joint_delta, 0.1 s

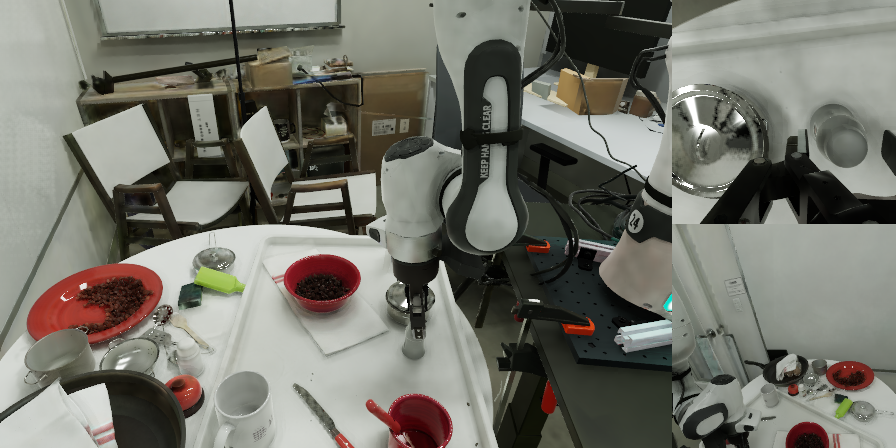R joints -2 37 0 -150 -4 179 5, 344 -9 78, -14 0 -99, 3 100 0, 52. Camera 434 572 638, 9 -85 -52, -99 -10 0

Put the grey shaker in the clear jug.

R504507499507503498504501
